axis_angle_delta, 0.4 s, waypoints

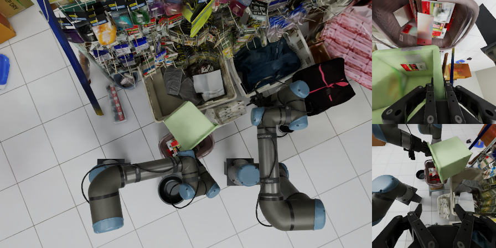R 308 -386 704, -22 48 -85, 92 39 -2, 88. L 146 -28 582, 67 53 -52, -60 80 4, 23. Camera 129 -59 2106, 9 0 -100, 0 -100 0

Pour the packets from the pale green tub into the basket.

right position: -0.1 0.0 0.0
left position: 1.5 1.5 1.5; rotation: -0.65 0.75 0.09 19.3; gripper: 0.0
